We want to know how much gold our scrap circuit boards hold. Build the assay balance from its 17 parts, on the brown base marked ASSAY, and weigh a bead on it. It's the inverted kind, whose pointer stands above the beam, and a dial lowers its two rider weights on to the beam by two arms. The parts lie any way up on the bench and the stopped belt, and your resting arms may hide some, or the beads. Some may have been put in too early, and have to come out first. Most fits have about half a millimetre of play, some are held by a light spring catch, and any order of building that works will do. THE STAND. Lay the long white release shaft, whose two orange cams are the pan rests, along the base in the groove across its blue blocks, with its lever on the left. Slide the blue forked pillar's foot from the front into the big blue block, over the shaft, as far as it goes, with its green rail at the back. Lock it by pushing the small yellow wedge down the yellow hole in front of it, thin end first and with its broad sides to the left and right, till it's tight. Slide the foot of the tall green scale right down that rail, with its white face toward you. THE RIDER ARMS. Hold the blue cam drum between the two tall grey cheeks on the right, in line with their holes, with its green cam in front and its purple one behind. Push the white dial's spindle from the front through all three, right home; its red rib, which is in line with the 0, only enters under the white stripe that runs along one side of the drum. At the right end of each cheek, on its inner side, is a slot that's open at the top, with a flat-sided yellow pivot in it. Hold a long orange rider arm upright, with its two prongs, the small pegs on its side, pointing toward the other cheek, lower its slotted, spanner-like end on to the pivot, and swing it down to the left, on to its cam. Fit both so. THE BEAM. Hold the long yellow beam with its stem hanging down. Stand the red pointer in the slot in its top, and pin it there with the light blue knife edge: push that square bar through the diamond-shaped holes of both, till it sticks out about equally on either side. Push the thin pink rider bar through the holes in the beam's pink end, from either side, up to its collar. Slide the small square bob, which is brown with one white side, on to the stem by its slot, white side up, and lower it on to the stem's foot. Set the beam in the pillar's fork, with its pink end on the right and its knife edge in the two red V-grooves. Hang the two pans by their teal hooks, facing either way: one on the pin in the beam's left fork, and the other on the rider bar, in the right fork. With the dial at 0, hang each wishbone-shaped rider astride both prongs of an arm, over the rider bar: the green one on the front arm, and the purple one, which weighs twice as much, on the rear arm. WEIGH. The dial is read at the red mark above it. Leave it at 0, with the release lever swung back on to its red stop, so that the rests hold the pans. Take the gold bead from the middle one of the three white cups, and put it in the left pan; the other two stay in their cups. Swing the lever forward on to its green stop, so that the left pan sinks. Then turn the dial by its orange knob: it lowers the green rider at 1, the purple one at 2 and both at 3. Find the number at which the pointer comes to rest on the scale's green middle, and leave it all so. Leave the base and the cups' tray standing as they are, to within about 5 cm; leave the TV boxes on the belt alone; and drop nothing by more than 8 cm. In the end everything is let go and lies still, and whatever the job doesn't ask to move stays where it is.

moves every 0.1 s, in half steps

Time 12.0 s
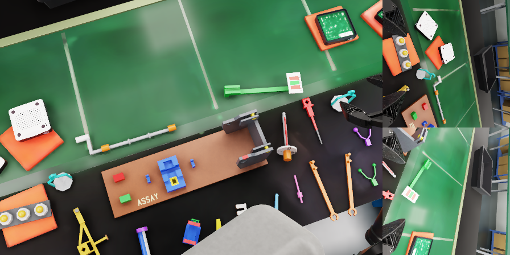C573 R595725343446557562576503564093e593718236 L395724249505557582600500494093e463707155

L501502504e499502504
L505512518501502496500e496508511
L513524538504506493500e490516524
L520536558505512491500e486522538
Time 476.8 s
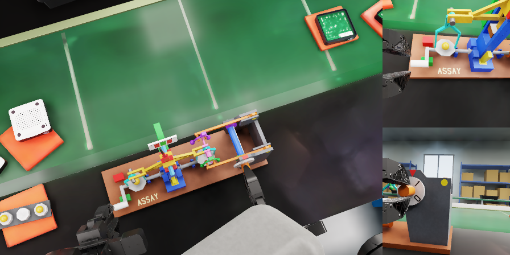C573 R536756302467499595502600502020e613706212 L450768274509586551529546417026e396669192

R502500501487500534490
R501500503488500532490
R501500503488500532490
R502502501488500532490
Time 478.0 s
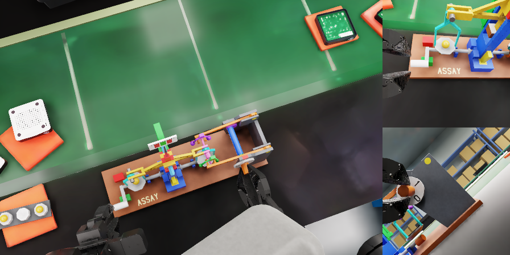C573 R536756302468500595435573478020e619703213 L450768274509586551529546417026e396669192

hold
hold
hold
hold
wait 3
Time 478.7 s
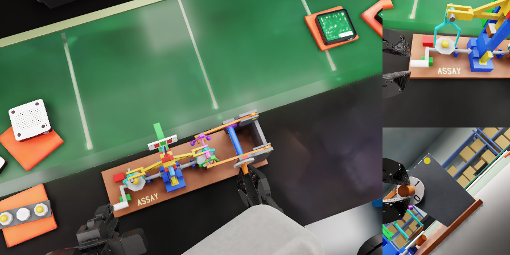C573 R536756302467499595434572478020e619703213 L450768274509586551529546417026e396669192

R500502500500500500517
R500502500500500500517
R500502500500500500514
R500502500500500500506
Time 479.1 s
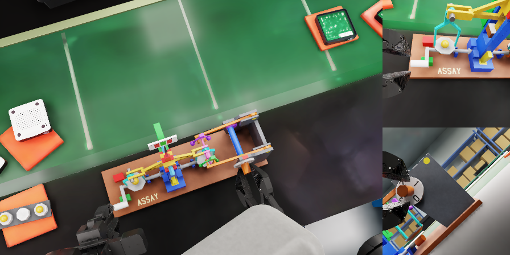C573 R536756302468499595435572478034e619703213 L450768274509586551529546417026e396669192

hold
hold
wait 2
R504500489
R507500477
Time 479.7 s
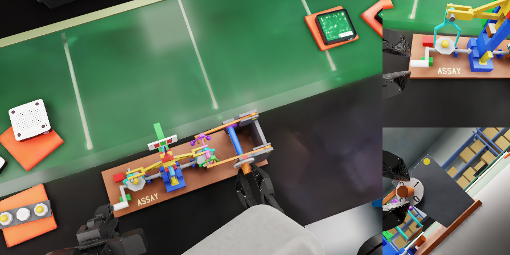C573 R536756302468499595434572479035e619703213 L450768274509586551529546417026e396669192

R510502468
R510502468
R509502471
R505500476
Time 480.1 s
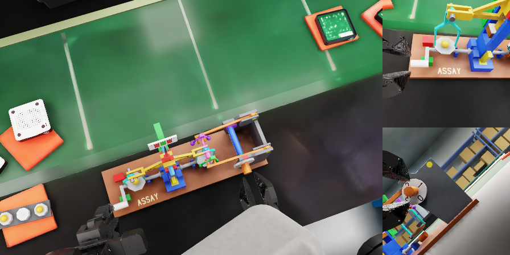C573 R538756296468499595434572479036e620701211 L450768274509586551529546417026e396669192

R502478486
R500456494
R501444498
R501444498
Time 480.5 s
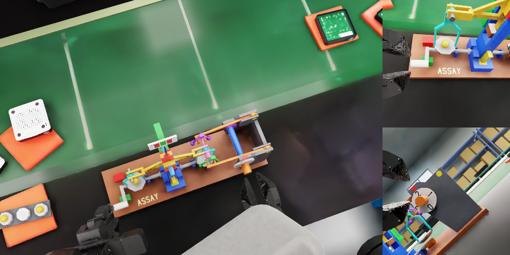C573 R539749295468499595434572478036e624697209 L450768274509586551529546417026e396669192

R501468498
R501490496
hold
hold
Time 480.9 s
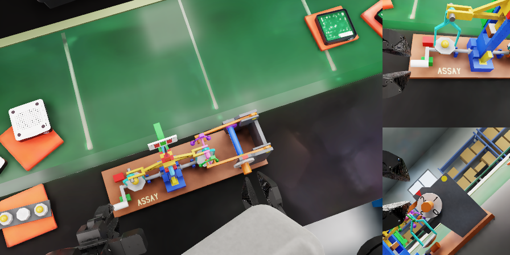C573 R539745294468499595434572478036e625696208 L450768274509586551529546417026e396669192

hold
hold
hold
hold
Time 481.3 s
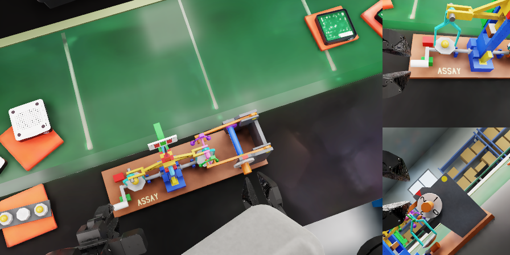C573 R539745294468499595434572478036e625695208 L450768274509586551529546417026e396669192

hold
hold
hold
hold
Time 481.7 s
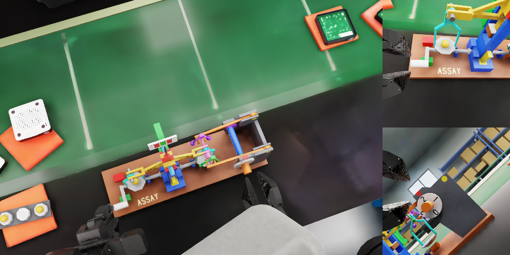C573 R539745294468499595434572478036e625695208 L450768274509586551529546417026e396669192

hold
hold
hold
hold
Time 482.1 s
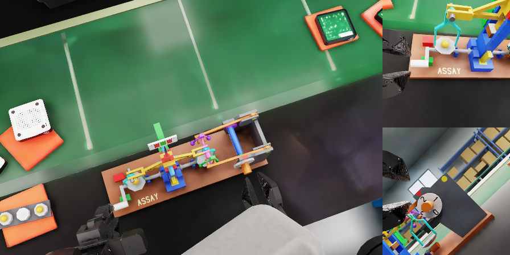C573 R539745294468499595434572478036e625695208 L450768274509586551529546417026e396669192

done
